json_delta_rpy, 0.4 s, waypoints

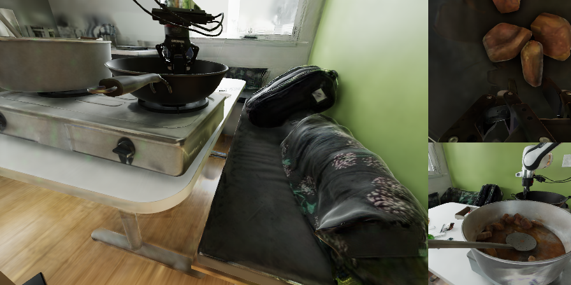R 702 -1 186, 2 0 -100, -72 69 -1, 38. Camera 259 -478 287, 71 50 -50, 60 -80 5

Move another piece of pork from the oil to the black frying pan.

{"arm": {"position": {"x": -32.9, "y": 28.6, "z": 111.0}, "rotation": {"roll": -0.1, "pitch": 1.2, "yaw": -9.1}, "grip": 0.49}}
